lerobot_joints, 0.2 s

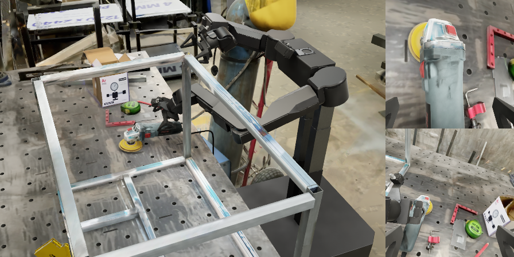R joints -92 55 83 -138 -36 -65 80, 425 -225 366, 95 -1 -33, 9 -95 29, 99. L joints 70 4 -71 69 92 60 -33, 595 -130 127, 59 -36 -72, -9 -92 39, 99. Camera 996 1425 1175, -28 -78 -56, -94 34 0
{"right_j1.pos": -92.3, "right_j2.pos": 55.2, "right_j3.pos": 82.6, "right_j4.pos": -137.9, "right_j5.pos": -36.3, "right_j6.pos": -65.0, "right_j7.pos": 80.5, "right_grip.pos": 99, "left_j1.pos": 70.4, "left_j2.pos": 3.7, "left_j3.pos": -71.2, "left_j4.pos": 68.8, "left_j5.pos": 91.6, "left_j6.pos": 59.6, "left_j7.pos": -32.6, "left_grip.pos": 99}

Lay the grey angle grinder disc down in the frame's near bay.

{"right_j1.pos": -92.3, "right_j2.pos": 55.2, "right_j3.pos": 82.6, "right_j4.pos": -137.9, "right_j5.pos": -36.3, "right_j6.pos": -65.0, "right_j7.pos": 80.5, "right_grip.pos": 99, "left_j1.pos": 69.9, "left_j2.pos": 4.2, "left_j3.pos": -71.3, "left_j4.pos": 67.4, "left_j5.pos": 91.4, "left_j6.pos": 58.4, "left_j7.pos": -32.0, "left_grip.pos": 99}
